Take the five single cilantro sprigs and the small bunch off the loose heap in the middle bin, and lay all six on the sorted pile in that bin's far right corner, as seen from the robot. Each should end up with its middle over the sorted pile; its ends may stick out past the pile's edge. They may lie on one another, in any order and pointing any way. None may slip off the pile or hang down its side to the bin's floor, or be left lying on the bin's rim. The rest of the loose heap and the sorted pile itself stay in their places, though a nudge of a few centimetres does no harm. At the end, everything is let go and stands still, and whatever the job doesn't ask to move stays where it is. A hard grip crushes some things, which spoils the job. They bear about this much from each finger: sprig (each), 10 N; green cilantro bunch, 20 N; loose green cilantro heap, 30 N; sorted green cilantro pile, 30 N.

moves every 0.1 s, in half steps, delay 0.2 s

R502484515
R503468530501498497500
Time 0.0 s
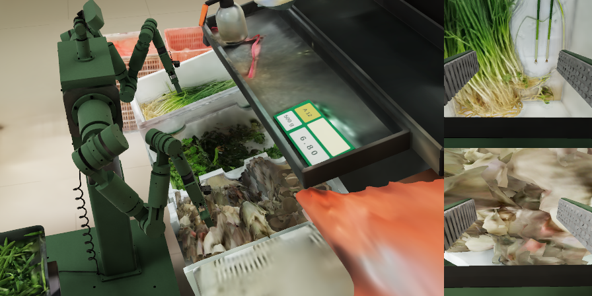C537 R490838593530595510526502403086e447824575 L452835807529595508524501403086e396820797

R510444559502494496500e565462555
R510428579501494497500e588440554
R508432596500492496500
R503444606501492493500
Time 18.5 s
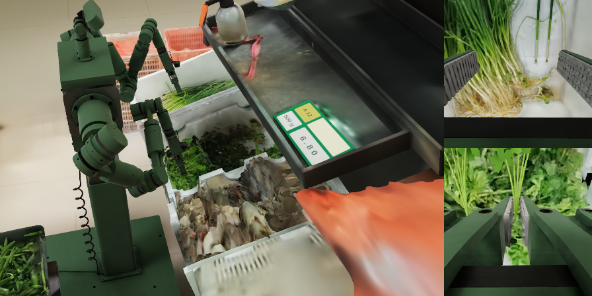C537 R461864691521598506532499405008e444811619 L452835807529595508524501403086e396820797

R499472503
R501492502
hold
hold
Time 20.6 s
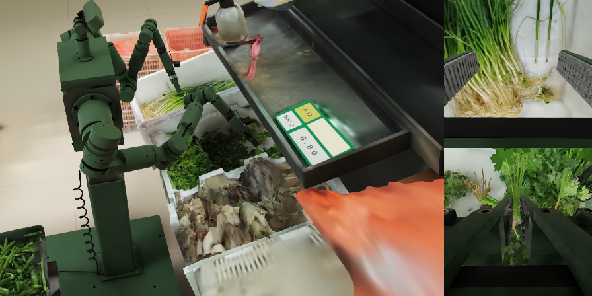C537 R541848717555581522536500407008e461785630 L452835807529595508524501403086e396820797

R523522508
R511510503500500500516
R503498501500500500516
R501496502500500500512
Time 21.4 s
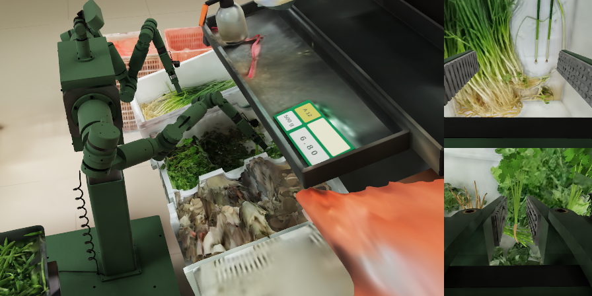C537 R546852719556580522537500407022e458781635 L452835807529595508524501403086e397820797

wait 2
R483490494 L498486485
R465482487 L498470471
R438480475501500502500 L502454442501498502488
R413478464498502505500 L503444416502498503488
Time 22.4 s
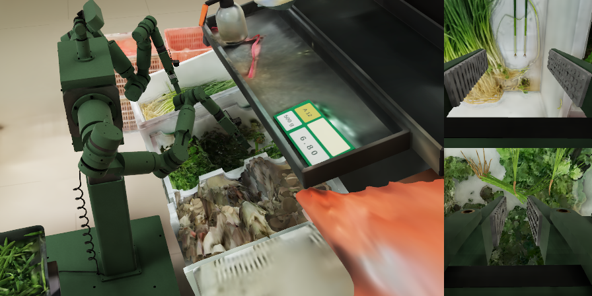C537 R521844708552583519535500406028e461794623 L453823782526596509526502404066e413811785

R404462453498502508508 L513506385501500502488e523488434
R405456450498502508506 L511514381501500502494e516488438
R410454443498502508508 L506530389502500503487
R419456438499502507506 L500544394500498504491
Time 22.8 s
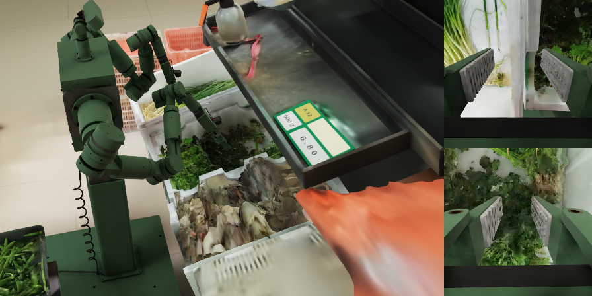C537 R500835697548586516532500405036e457801620 L455824757525596511528504404051e418808777

R433458423499502507509 L488572415502498503487
R450462407498502508507 L480592436502498503493
R473468396499502510509 L471600466503498505491
R494474391499502510507 L466602489
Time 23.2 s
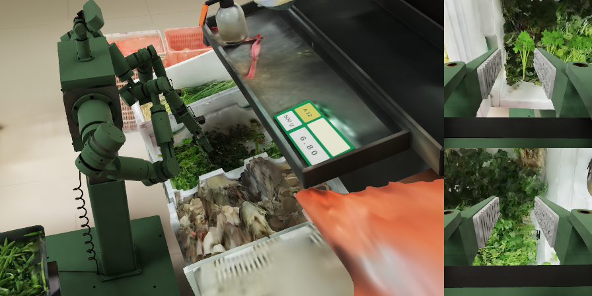C537 R486826679543589513530500405045e455804619 L454839738522597512529505404033e413813768

R508480388498502508509 L471580498
R517482392497502506506 L475556500500498504500
R520484392497502506507 L489526501
R518484398499502507505 L496506500
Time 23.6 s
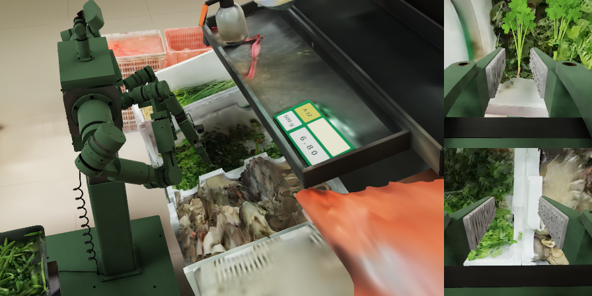C537 R486821654537592511529500404053e458807612 L449856736520597514530507405029e400823765

R512488424498502505506 Le485506481
R509492451e523494471 Le483506478
R505496476e516496479
R503498494
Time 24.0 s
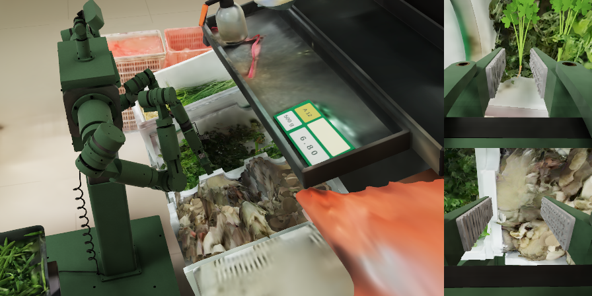C537 R489819637533594510528500404058e461807607 L448856737520597514530507405029e397824764

hold
hold
hold
hold
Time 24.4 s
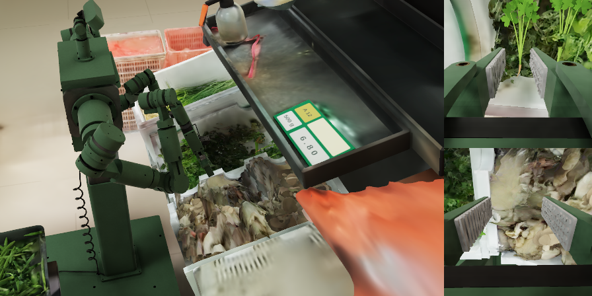C537 R489819637534594509528500404058e463806605 L448856736520597514530507405029e396824763

hold
hold
L501516502500502500500
L501530502
L499536503500502500500
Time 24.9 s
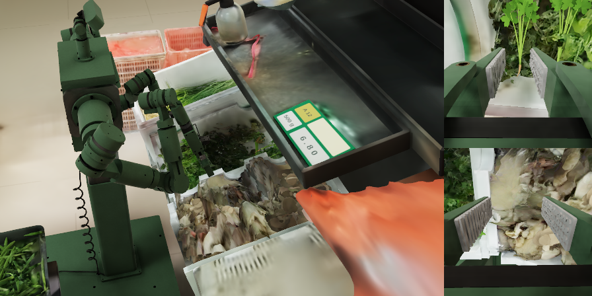C537 R489819637534594509528500404058e463806605 L448858736520597513529507405029e395825763

L500538500e463516491
L498536501501502502493e459516480
L495532498499500503493
L498516501500500500488
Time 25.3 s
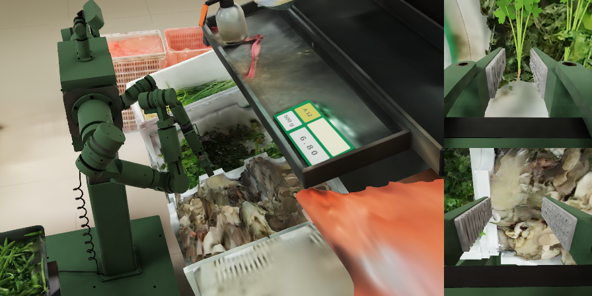C537 R489819637534594509528500404058e463806605 L448865737520597513528508404028e390828764

L501504502500500500494
L500500500500500500490e479504471
L500500500500500500495e475504464
L496502498
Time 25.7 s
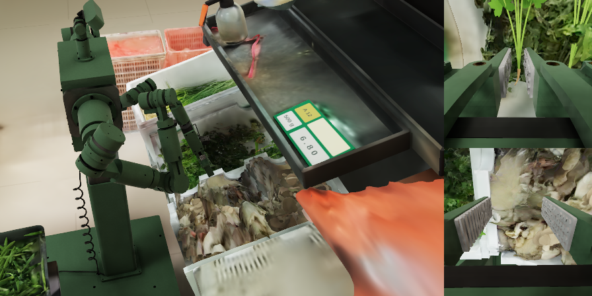C537 R489819637534594509528500404058e463806605 L449867737520597514527508404013e387829763

hold
L500478500
L500456500e502488451
L502448499e507486448
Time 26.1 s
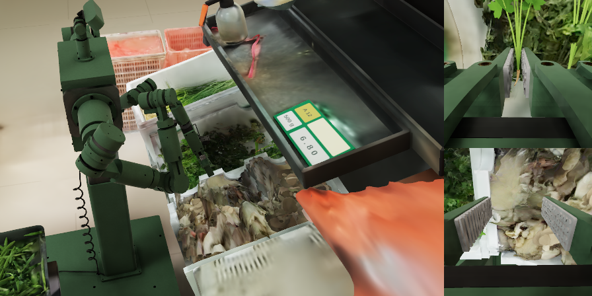C537 R489819637534594509528500404058e463806605 L448864737520597513528508404010e386828758

L498448497
L502470499
L502494499
hold
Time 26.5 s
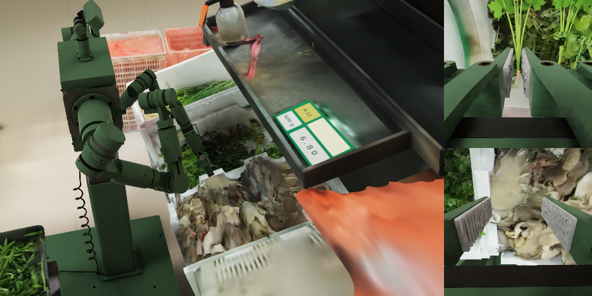C537 R489819637534594509528500404058e463806605 L448856737520597513528507404010e388826753

hold
hold
L518492499501500497500
L539482496500502496500
L572470489500508491500
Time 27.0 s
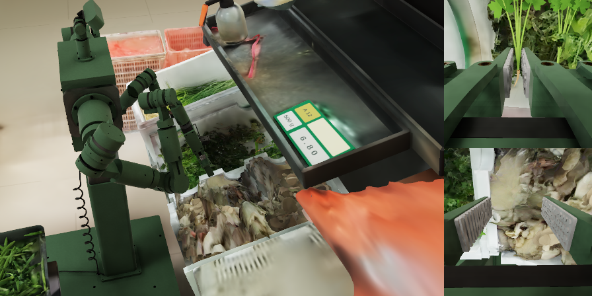C537 R489819637534594509528500404058e463806605 L450856736521597513528507404010e391825752

L598464482499510487500
L610470475499510487500
L616480469499510487500
L617488464501510486500
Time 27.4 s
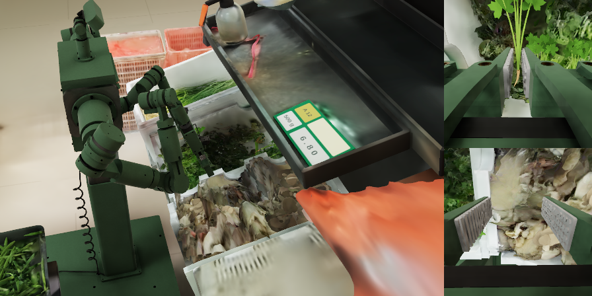C537 R489819637534594509528500404058e463806605 L469849732529595511521505402010e399819751

L616492462501510486500
L615494463501510486500
L615494463498510485500
L616494462499510487500
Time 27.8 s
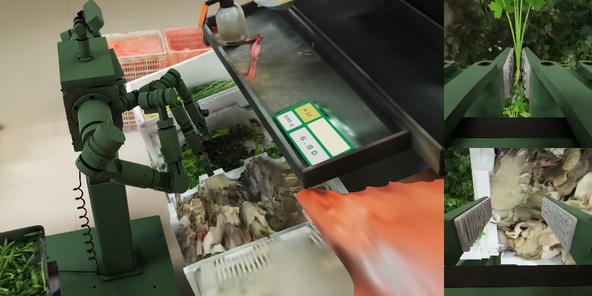C537 R489819637534594509528500404058e463806605 L495848724541591508514503401010e410811751

L616492462501510486500e554446511
L615492463501510486500e556440514
L617494468502510487500
L615496476501510486500
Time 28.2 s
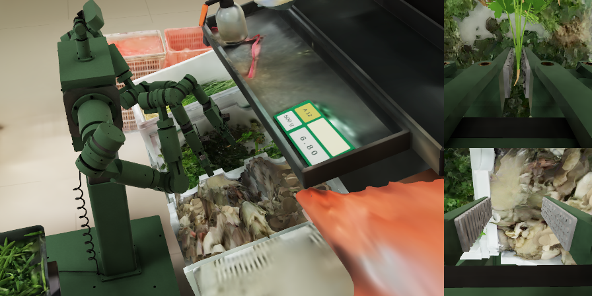C537 R489819637534594509528500404058e463806605 L520847715551586504507501400010e420801752

L611498485501510486500
L584508494501508490500e534440504
L559512499501506493500e525450504
L540520502
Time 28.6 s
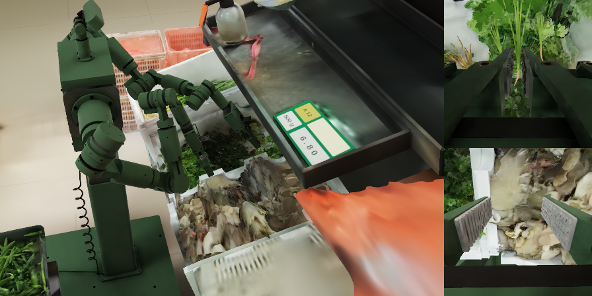C537 R489819637534594509528500404058e463806605 L543847711559581500500500400010e428788751

L523526501
L511514499502500499514
L501500497502500499514
L498500497500502500511
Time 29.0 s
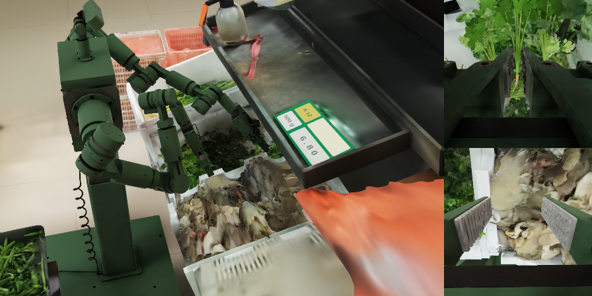C537 R489819637534594509528500404058e463806605 L549851712560580500500500400012e431781750

Le503494505
Le504492502
hold
hold
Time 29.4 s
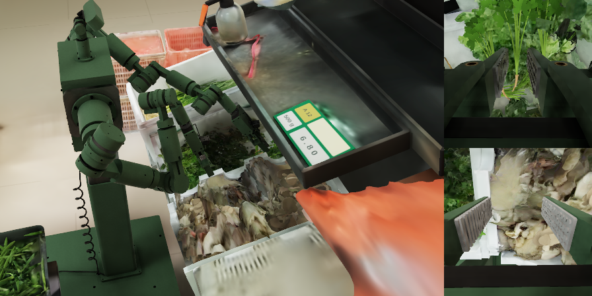C537 R489819637534594509528500404058e463806605 L549851711560580500499500400022e431780751

hold
hold
hold
hold
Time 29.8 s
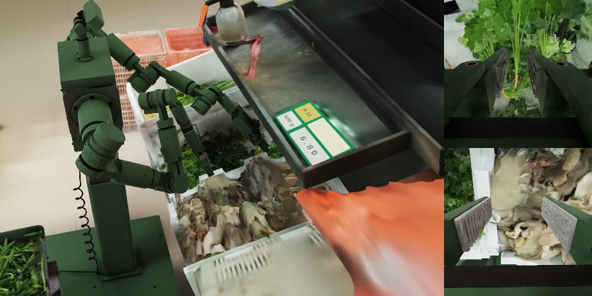C537 R489819637534594509528500404058e463806605 L549851711560580500499500400022e431780751

hold
L481490499
L462480501
L429482501499496507500
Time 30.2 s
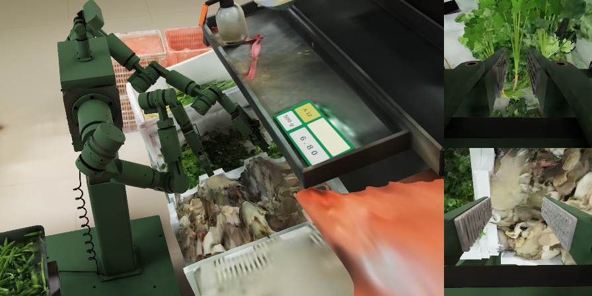C537 R489819637534594509528500404058e463806605 L547850711561580500499500400022e431783752

L403482500500494512500
L392484499498492513500
L385490503497490515500
L383498509497492515500
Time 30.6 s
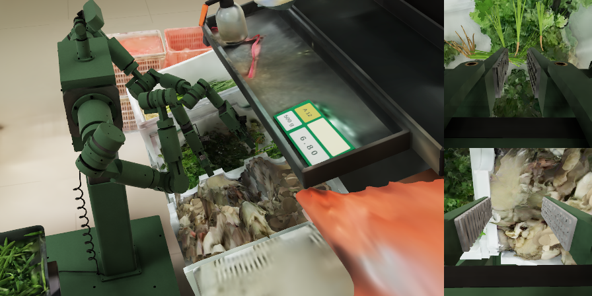C537 R489819637534594509528500404058e463806605 L528845712554584502504500400022e426794756

L382502514497492515500
L383510520497492515500e454554492
L384514522499492514500e449554487
L381516521497492515505
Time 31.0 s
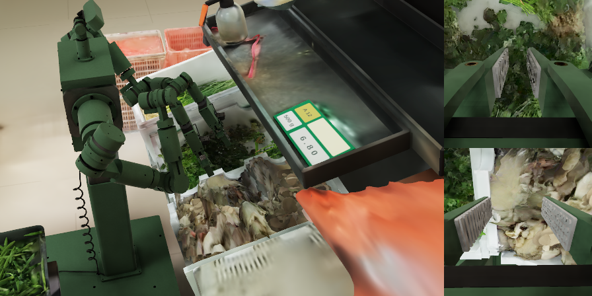C537 R489819637534594509528500404058e463806605 L502845716544590504511500401022e418805757

L382514523497492515505
L385520519499490514500
L384524515499490514500
L389532507497492515500e436540476
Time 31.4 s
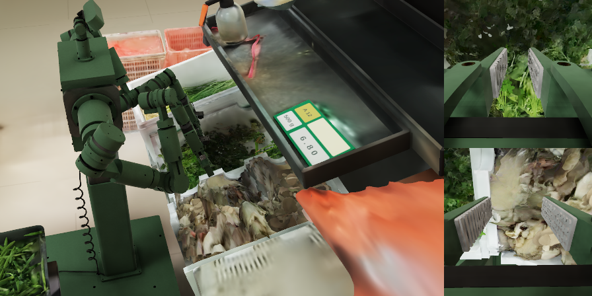C537 R489819637534594509528500404058e463806605 L476848721533594506518500402025e407815755

L395538502497492515500e430538473
L419532495498494513500
L445522497499496507500
L474512499
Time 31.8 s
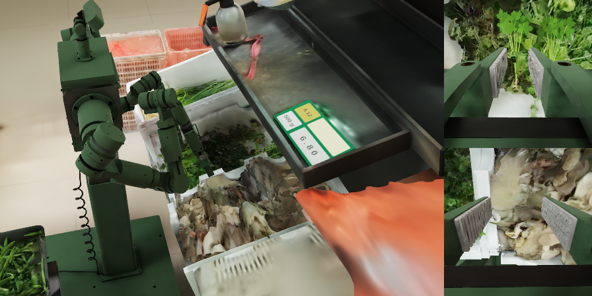C537 R489819637534594509528500404058e463806605 L455855722523597507524501403025e397821752

L495504498
hold
hold
L500516500
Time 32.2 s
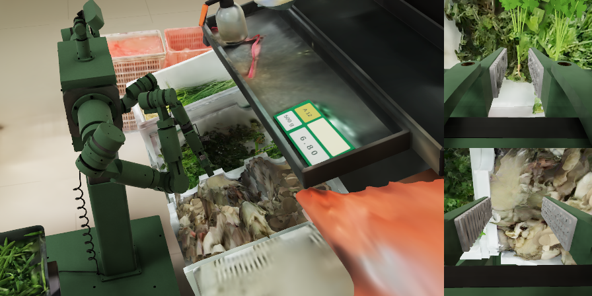C537 R489819637534594509528500404058e463806605 L452857722521597507525501403025e393823752

L500530500
L498536501
L498538501e466514496
L498534501500502500495e464512488
L495534498498502501495
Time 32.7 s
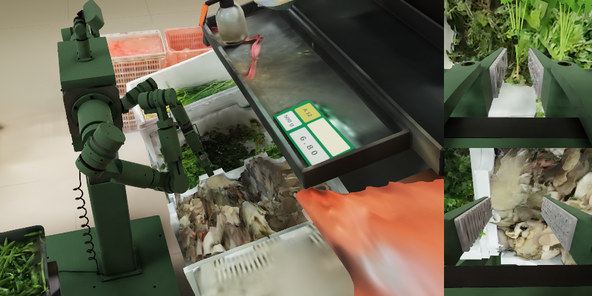C537 R489819637534594509528500404058e463806605 L453864722522597507525501403025e390825753

L498518501500500500489
L498504501501500502493
L500500500500500500491e484498477
L500500500500500500495e478500473
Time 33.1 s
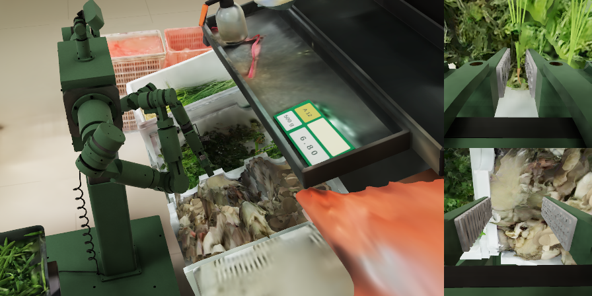C537 R489819637534594509528500404058e463806605 L452868722522597507524501403012e385827752

L496502498
hold
L500478500
L500456500
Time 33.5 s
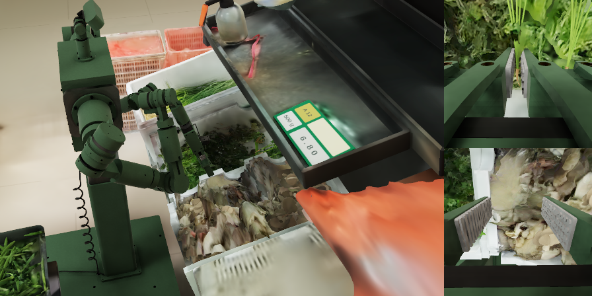C537 R489819637534594509528500404058e463806605 L452868721521597506524501403007e385826749

L502448499e512482464
L502448499e513482465
L501472497
L502492499
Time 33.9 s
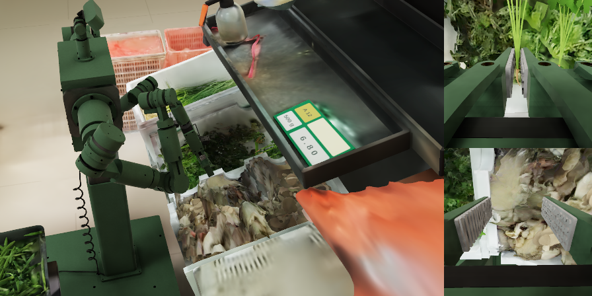C537 R489819637534594509528500404058e463806605 L452857722521598507524501403007e387824746

hold
hold
L519492501501502497500
L538482502502504495500
L567472501501506490500
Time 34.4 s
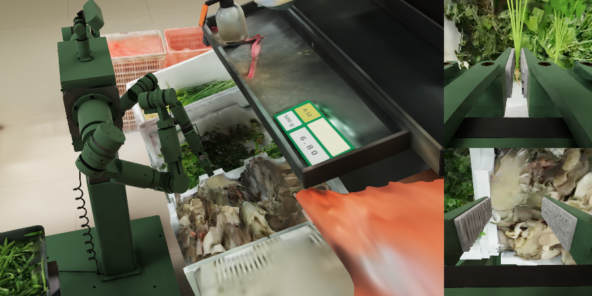C537 R489819637534594509528500404058e463806605 L454856722522597507523501403007e390822744

L592464501501508486500
L607468495500508484500
L612474487500508484500
L615480483503508485500
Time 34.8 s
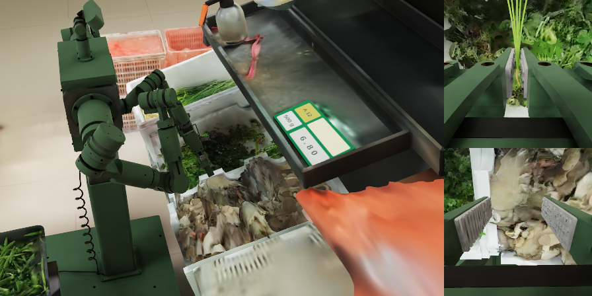C537 R489819637534594509528500404058e463806605 L472849721532594505518499402007e399818746

L613484480503508485500e556466521
L614486479503510485500e556464526
L616486482503510485500
L614486482502508483500
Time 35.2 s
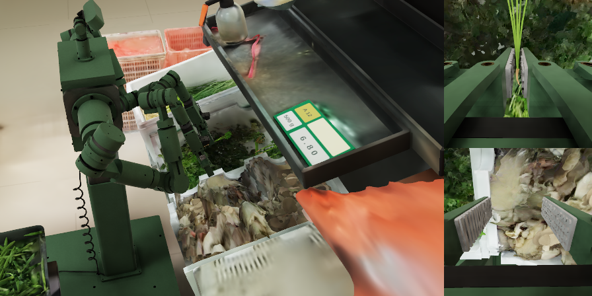C537 R489819637534594509528500404058e463806605 L498846716544590504511499401007e410810748

L613486480502508483500
L612488483503510485500e551446517
L616490482504510486500e554436518
L610492491503508485500
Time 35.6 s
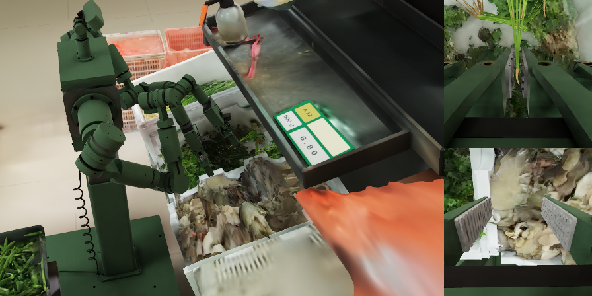C537 R489819637534594509528500404058e463806605 L523843711555584501504498400007e419801751

L605498491502508483500
L576508496503506489500
L550514499503504494500e523460503
L535520496e518466504
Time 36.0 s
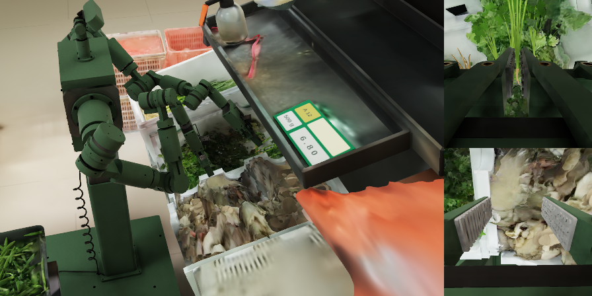C537 R489819637534594509528500404058e463806605 L544843710563577499499500400007e427790752

L524524502
L510514497500502500517
L500502496500502500517
L498500497500502500513
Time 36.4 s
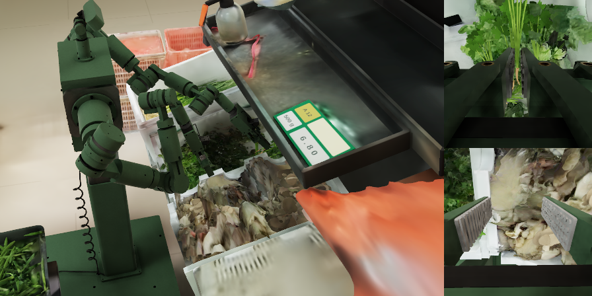C537 R489819637534594509528500404058e463806605 L550847710564576499498500400010e430784752

L498502497
L498502497
L498502497
hold
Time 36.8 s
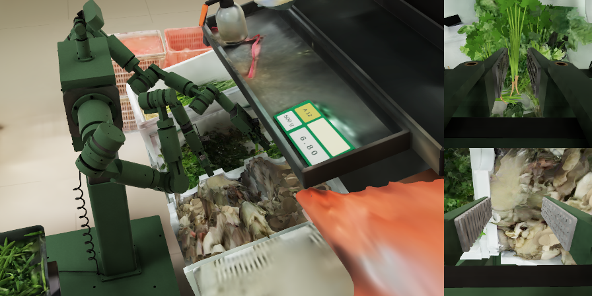C537 R489819637534594509528500404058e463806605 L550847710564576498498500400022e430785752

hold
hold
L482492501
L463482500
L434482501499496507500
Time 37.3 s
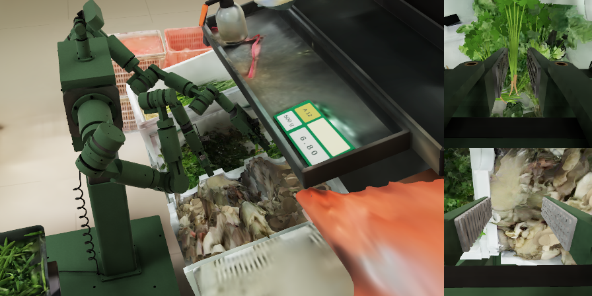C537 R489819637534594509528500404058e463806605 L548846709564576498497500400022e429787753

L407480502500492512500
L394484500499492514500
L390490500498490517500
L384498499496490518500
